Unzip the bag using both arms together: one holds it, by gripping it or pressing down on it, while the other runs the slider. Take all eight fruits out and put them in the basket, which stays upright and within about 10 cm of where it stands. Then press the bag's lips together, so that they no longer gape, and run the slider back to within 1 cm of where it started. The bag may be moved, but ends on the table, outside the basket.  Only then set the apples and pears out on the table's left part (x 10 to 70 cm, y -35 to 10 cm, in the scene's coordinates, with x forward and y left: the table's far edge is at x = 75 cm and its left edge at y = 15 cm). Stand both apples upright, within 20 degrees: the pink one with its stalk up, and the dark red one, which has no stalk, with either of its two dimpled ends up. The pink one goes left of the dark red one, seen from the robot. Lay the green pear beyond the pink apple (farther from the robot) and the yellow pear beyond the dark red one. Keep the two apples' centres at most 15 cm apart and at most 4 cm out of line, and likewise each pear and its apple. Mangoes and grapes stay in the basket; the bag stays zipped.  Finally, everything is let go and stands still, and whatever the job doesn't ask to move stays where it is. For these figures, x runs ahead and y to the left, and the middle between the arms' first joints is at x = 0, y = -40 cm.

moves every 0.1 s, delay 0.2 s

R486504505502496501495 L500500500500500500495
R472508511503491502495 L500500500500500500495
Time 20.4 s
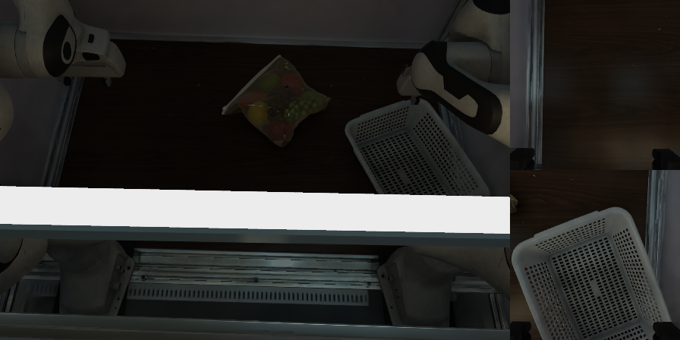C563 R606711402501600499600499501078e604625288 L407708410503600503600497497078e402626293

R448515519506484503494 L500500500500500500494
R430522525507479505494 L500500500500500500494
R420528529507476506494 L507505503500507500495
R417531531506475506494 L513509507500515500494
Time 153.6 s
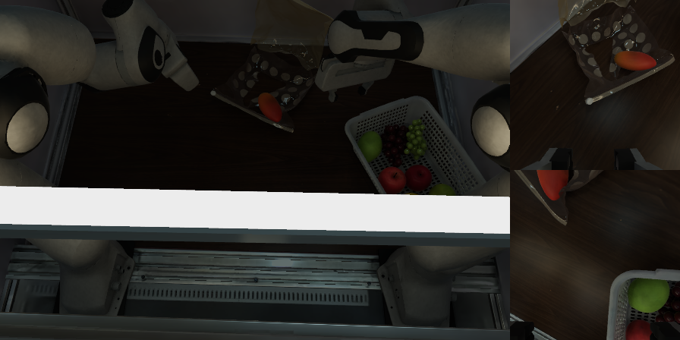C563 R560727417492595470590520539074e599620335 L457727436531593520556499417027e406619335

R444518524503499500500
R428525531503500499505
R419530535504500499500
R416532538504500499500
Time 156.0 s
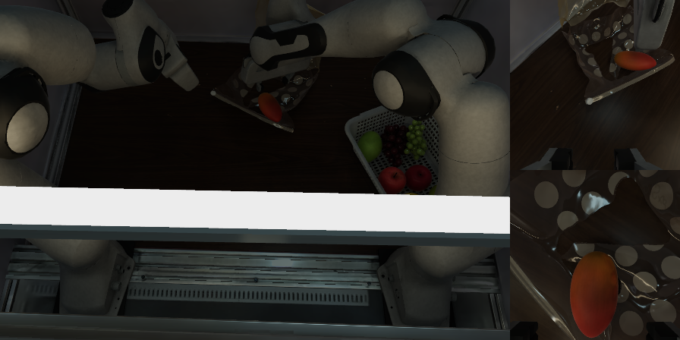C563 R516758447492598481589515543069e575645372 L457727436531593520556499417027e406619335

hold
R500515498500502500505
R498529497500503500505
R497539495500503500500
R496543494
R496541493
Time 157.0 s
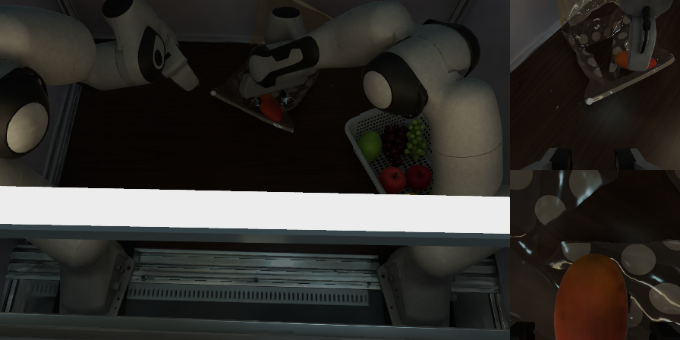C563 R515774445492598481590515541073e572651377 L457727436531593520556499417027e406619335

R497513497
R497506499
R497502500
R497501500
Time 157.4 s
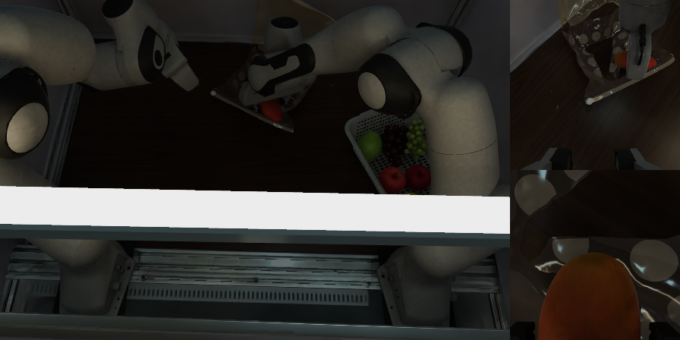C563 R515779444492598481590515541073e571654378 L457727436531593520556499417027e406619335

R497501500
R498501500
hold
hold
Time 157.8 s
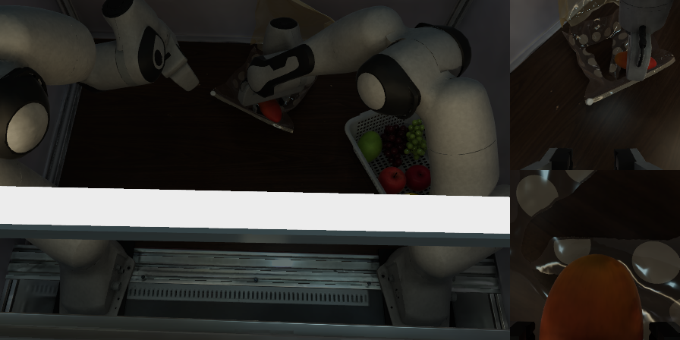C563 R514779444492598481590515541073e571654378 L457727436531593520556499417027e406619335

hold
hold
hold
hold
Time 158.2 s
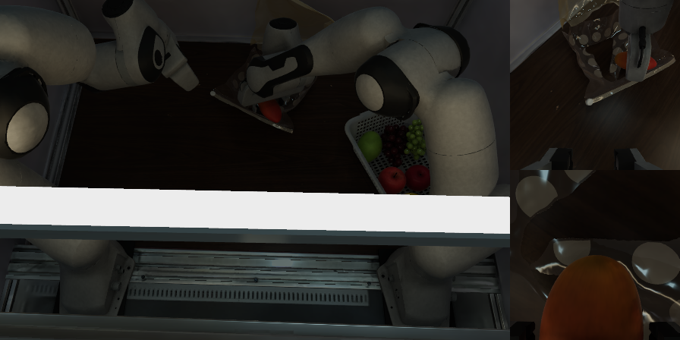C563 R514779444492598481590515540073e570654378 L457727436531593520556499417027e406619335

hold
R500500500499500500495
R500500500499500500495
R501500500499500500494
R501500500500500500494
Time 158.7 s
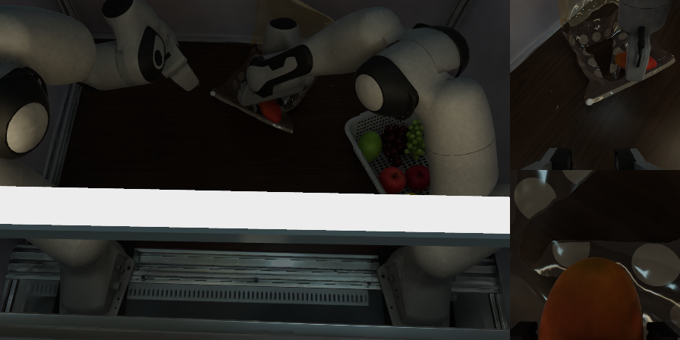C563 R514779444492598481590515540064e570654378 L457727436531593520556499417027e406619335

R501500499500500500494
R501499499500500500494
R501499499500500500494
R501499499500500500494
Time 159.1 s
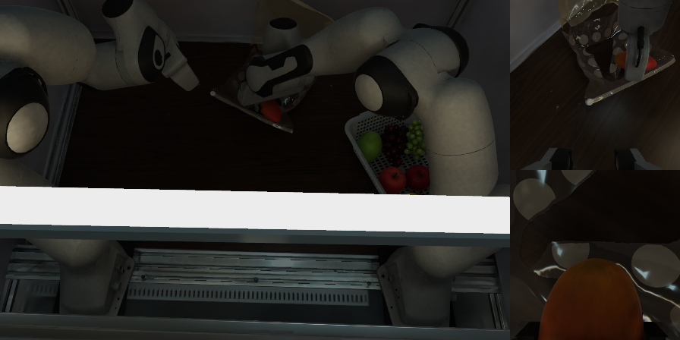C563 R514779444492598481591515540056e570655378 L457727436531593520556499417027e406619335

R501499499500500500494
R501499499500500500495
R501499499500500500507
hold
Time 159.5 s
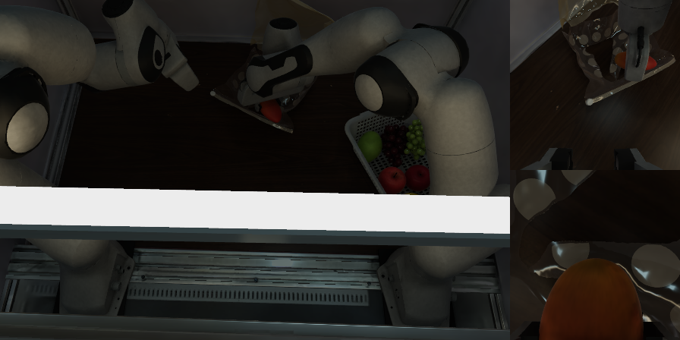C563 R514779444492598481591515540054e570655378 L457727436531593520556499417027e406619335

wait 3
R501484500
R502469501
R503446498500497499500
R504427494501496498500
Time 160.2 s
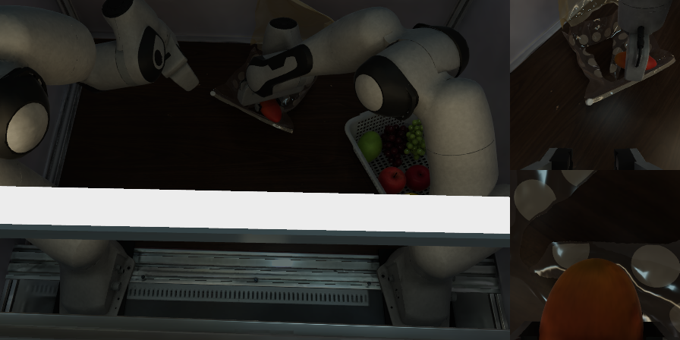C563 R514778445492598481590515540055e571653377 L457727436531593520556499417027e406619335

R506414488502493497500
R508409482503491496500
R512409478505487494500
R514411477506484493500
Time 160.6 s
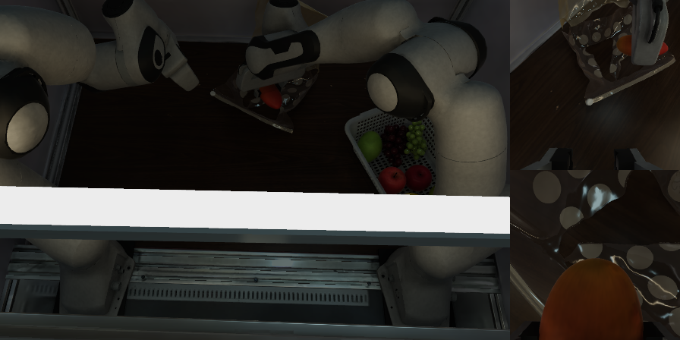C563 R513756444492598481589515543055e574643370 L457727436531593520556499417027e406619335

R532426471507482493500
R549440466507480493500
R570465461506480493500
R584483458504481494500
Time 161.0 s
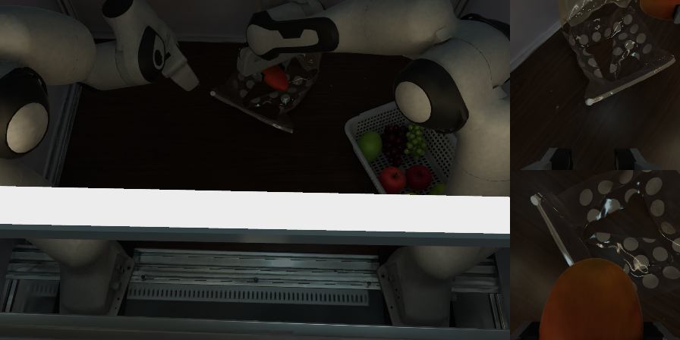C563 R516731438499599486581510558055e581632357 L457727436531593520556499417027e406619335

R592494460503482494500
R596499464503482494500
R596499471503482494500
R594498475503481494500
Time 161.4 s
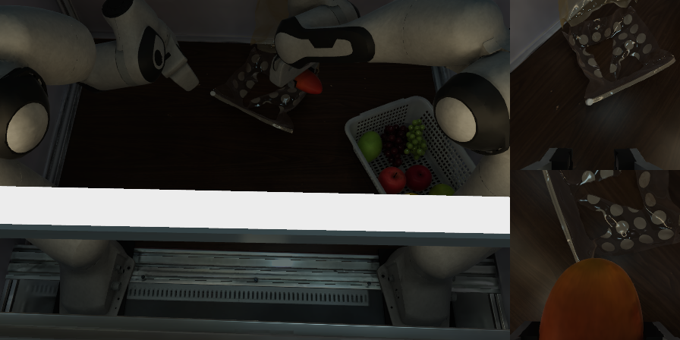C563 R539727427506599486569506572055e591623343 L457727436531593520556499417027e406619335

R593498478503481492500
R592498480502481490500
R585514481502482490500
R578529482502484489500
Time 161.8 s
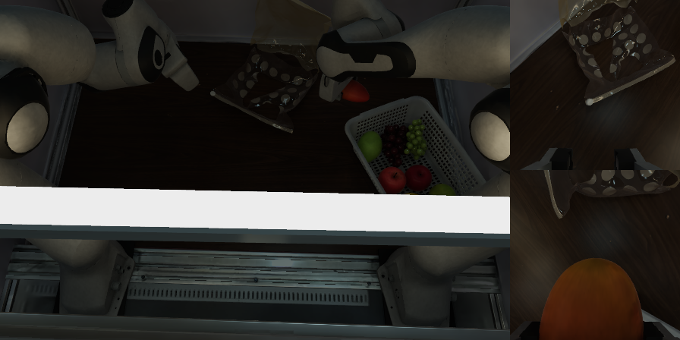C563 R566727421515598487556502583055e599620332 L457727436531593520556499417027e406619335

R561547485502487491500
R546560488502489492500
R530558492502491494500
R519553496501493496500
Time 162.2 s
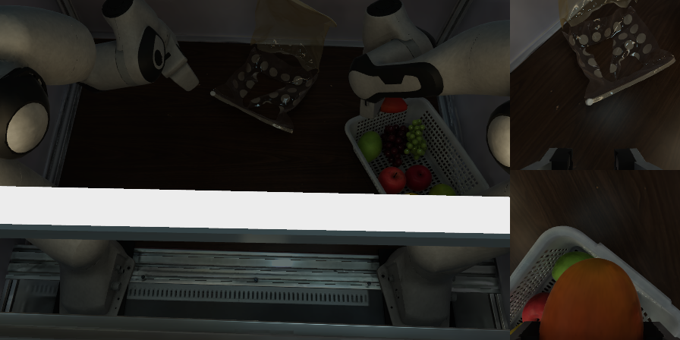C563 R587737416525596490546498589055e603619330 L457727436531593520556499417027e406619335

R512542500501496497500
R508534503501498498500
R506526504502499498500
R505522504502499498500
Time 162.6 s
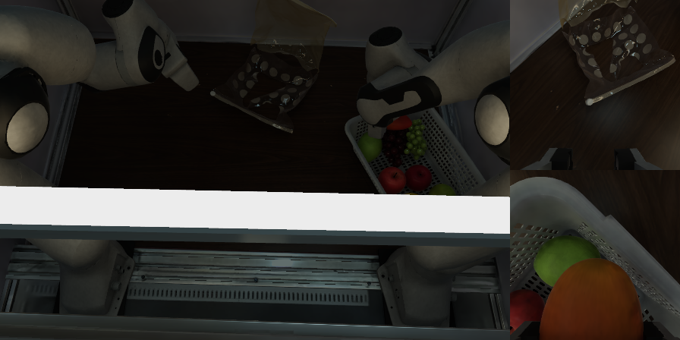C563 R591751414527596490541498591055e601620336 L457727436531593520556499417027e406619335

R504515503502499498500
R503510503502500498500
R503506503502500498500
R503504504503499498500
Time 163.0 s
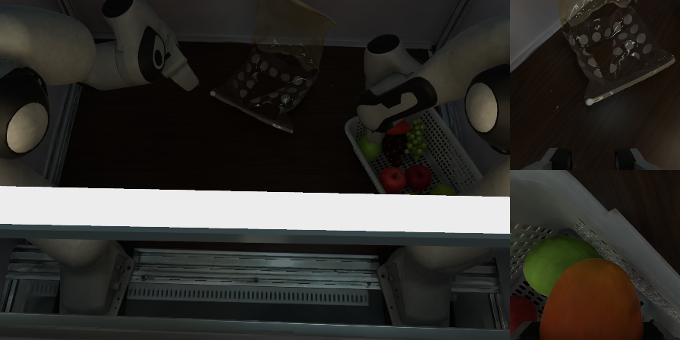C563 R592755414527596490541498591055e600621341 L457727436531593520556499417027e406619335

R503504504503499498500
R503504504503499498500
R502504502
R501503501
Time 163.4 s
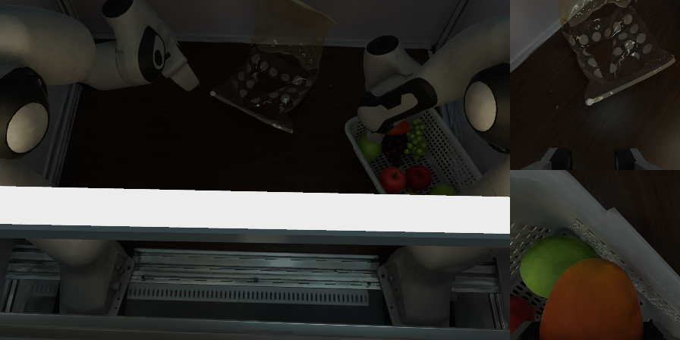C563 R592755414529595491540496592055e600621341 L457727436531593520556499417027e406619335

R500502500
hold
hold
hold
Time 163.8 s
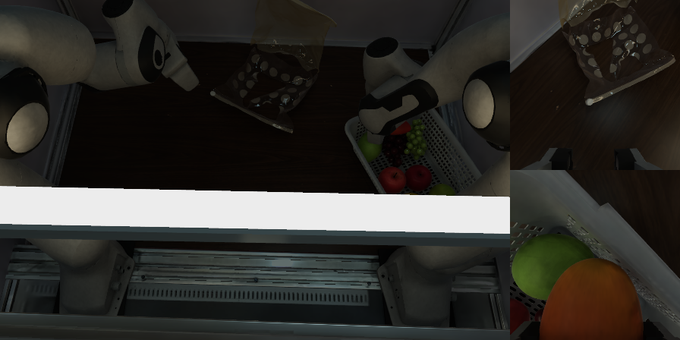C563 R593756415529595492540495592055e600622342 L457727436531593520556499417027e406619335

hold
hold
hold
hold
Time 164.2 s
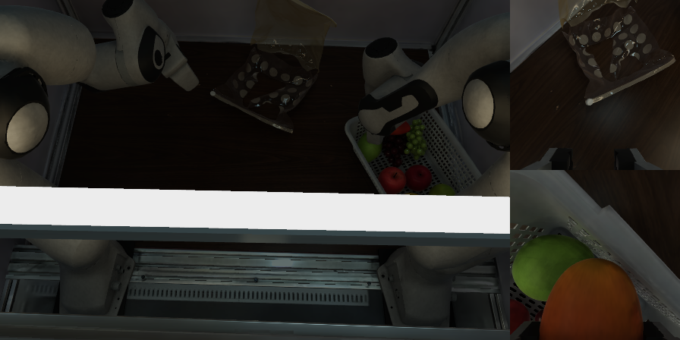C563 R592756415529595492540495592055e600622342 L457727436531593520556499417027e406619335

R500499499500500500514
R500500499500500500513
R500500499500500500509
hold
hold
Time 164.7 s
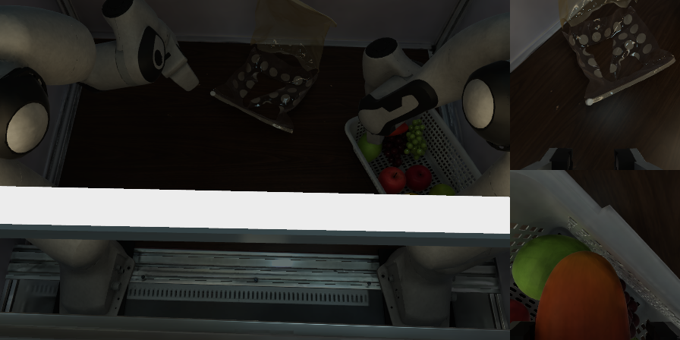C563 R592756415529595492540495592067e600622342 L457727436531593520556499417027e406619335

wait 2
R498485501
R495471502
R491451509500493502500
R487436516499486504500
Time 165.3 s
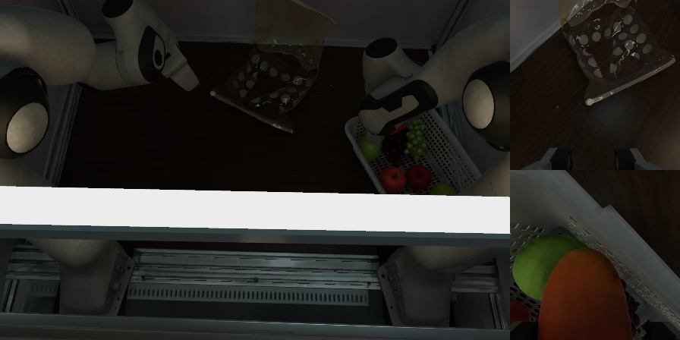C563 R592755415530595493540494592067e600621340 L457727436531593520556499417027e406619335

R485437528498476506500
R484444535497469508500
R484461541496464509500
R485474545494461509500
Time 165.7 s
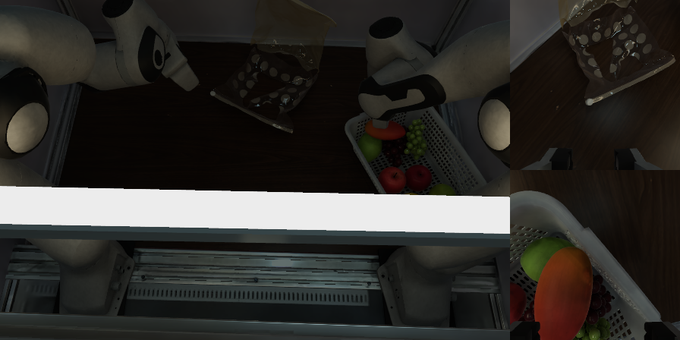C563 R590738423527596501521493597067e602619333 L457727436531593520556499417027e406619335

R486483549493459509500
R486488554494459509500
R485491557493458509500
R484492559492458508500
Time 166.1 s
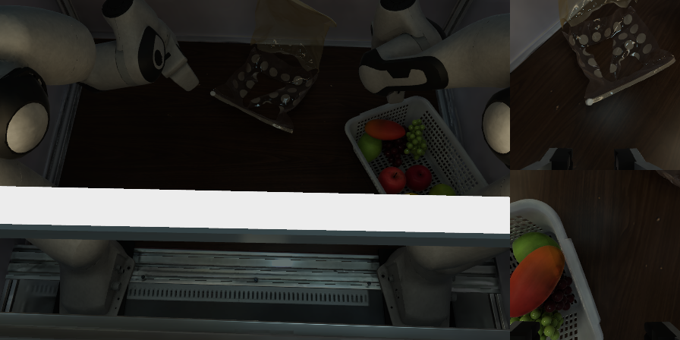C563 R587729435517598507481496598067e603620333 L457727436531593520556499417027e406619335

R483492560492458507500
R483491560491458507500
R484491556490461506500
R486492553490463506500
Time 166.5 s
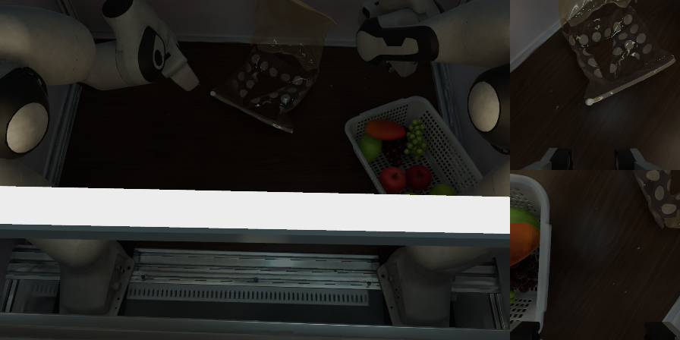C563 R585726451508599508443498582067e600622343 L457727436531593520556499417027e406619335

R488494543492471505500
R489496535493477505500
R490498522494485504500
R490499514495491503500
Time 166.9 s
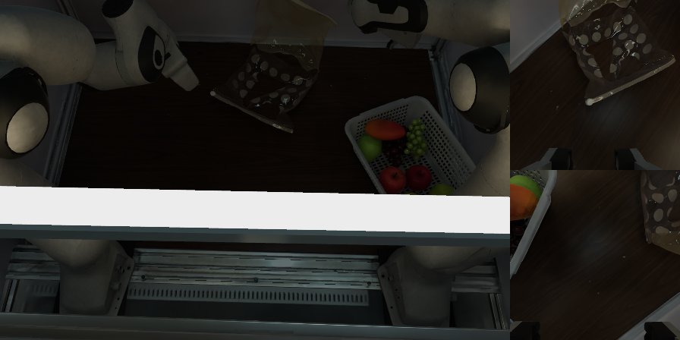C563 R584723463503600504421500561067e598625352 L457727436531593520556499417027e406619335

R491499508496495503500
R492499505497497503500
R493499504497497503500
R493498503497498503500
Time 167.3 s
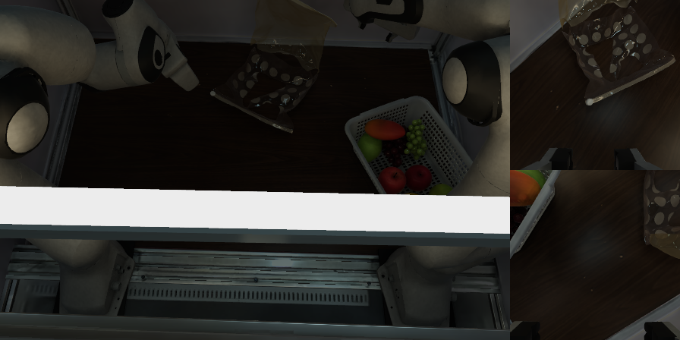C563 R583724466503600502417501556067e597627355 L457727436531593520556499417027e406619335

R494498503497498503500
R496499503
R498500502
hold
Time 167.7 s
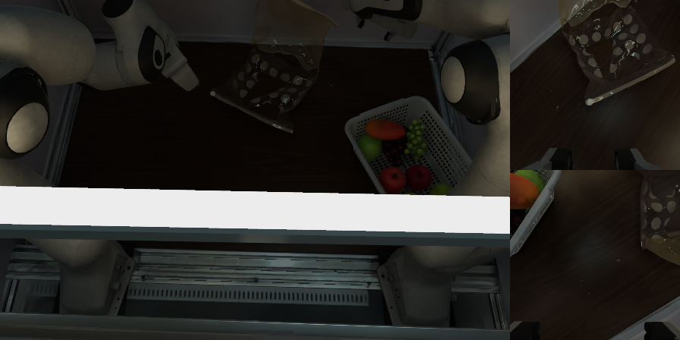C563 R581723466500600500416500555067e597627356 L457727436531593520556499417027e406619335

hold
hold
hold
hold
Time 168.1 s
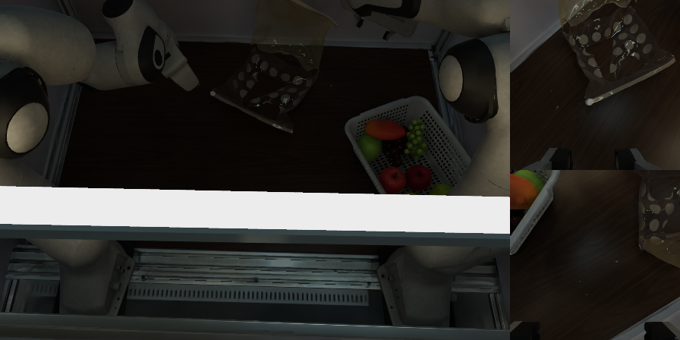C563 R581723467500600499416500554067e596628358 L457727436531593520556499417027e406619335

R485500508501498500495
R470500517501497500495
R448501530500494500494
R432502540500492499494
R422504547500495499494
R417505550500498499494
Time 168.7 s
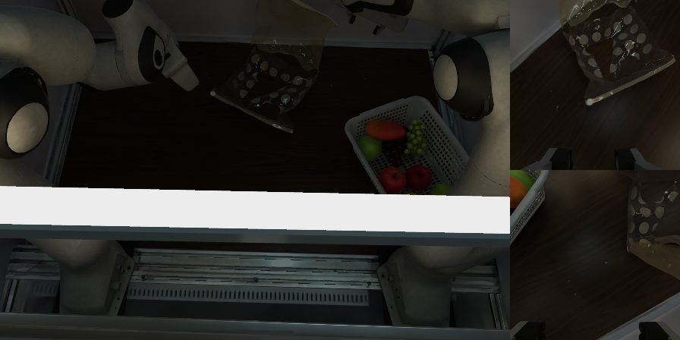C563 R570722472499600500413499549048e593632362 L457727436531593520556499417027e406619335

R418506550500500498494
R419505549500502498494
R431502524501502498494
R442500500501502498494
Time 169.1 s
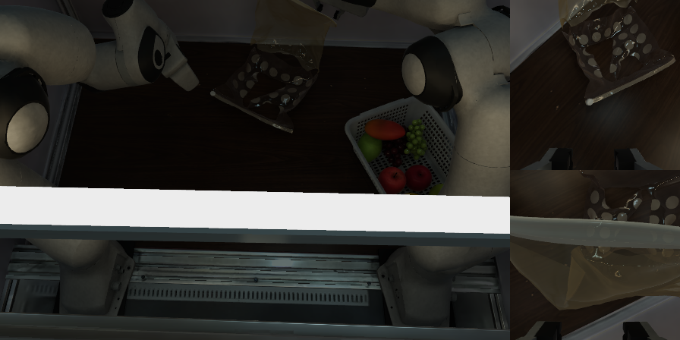C563 R546723484498600499411499546043e585641373 L457727436531593520556499417027e406619335

R454500475500502498494
R462500459500502498494
R469507451498502499494
R474514445497502500494
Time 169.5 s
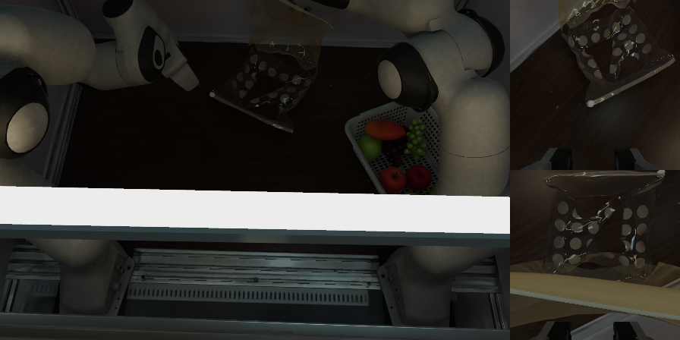C563 R529724482497600497411499545020e579647376 L457727436531593520556499417027e406619335

R479526447495503502494
R482535451494503503495
R488546462491503505494 L503510502497492503500
R492552472489503506495 L505520504494484505500
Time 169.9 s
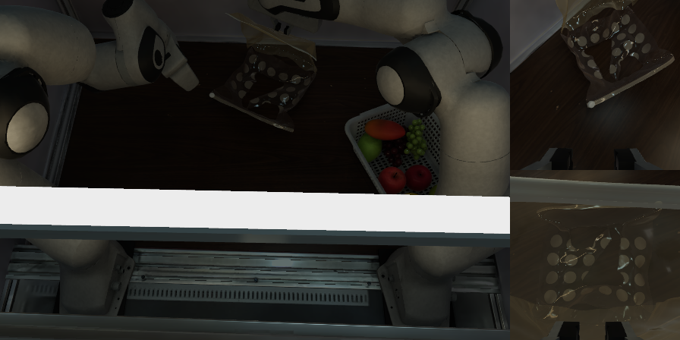C563 R520732468495599489411501545007e577645374 L457727436531593520556499417027e407619336

R497551488488502507500 L508534507490473509500
R501549501486501508500 L511542510488468511500
R502534507491501506500 L509535511490473509500
R499523509494501505500 L514542517491475508500
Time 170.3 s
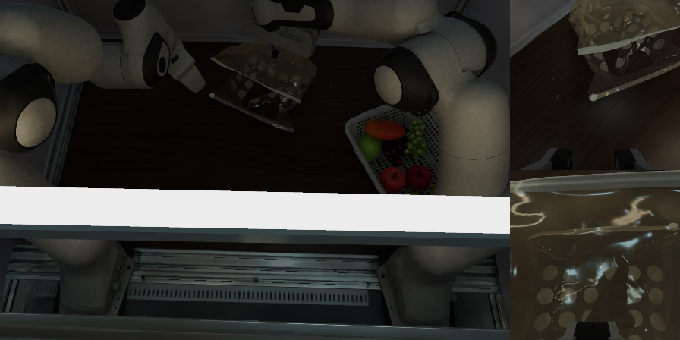C563 R518746461488596475412501547000e577648377 L459734435521596518570498429027e410620341

R495515507496500503500 L516549520491476507500
R491512503 L522558524493482506500
R490513501 L529565528495489504500
R492511501 L529558526498494502500
